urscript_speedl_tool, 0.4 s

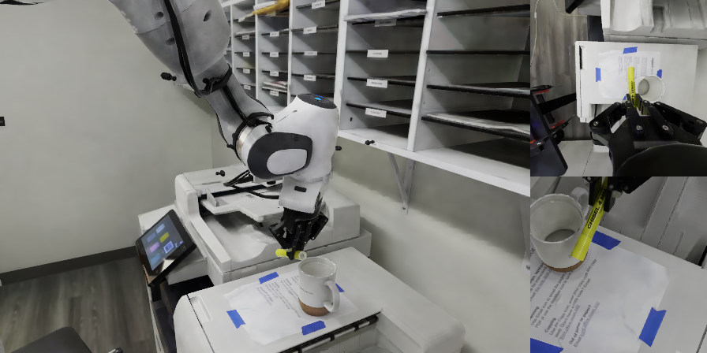R 62 408 690, -8 97 23, 89 -4 46, 17. Camera 593, 0 32 95, 100 1 0

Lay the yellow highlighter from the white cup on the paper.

speedl(in_tool([-0.002, -0.071, 0.123, -0.02, 0.39, 0.15]), a=5)
rq_move(254)
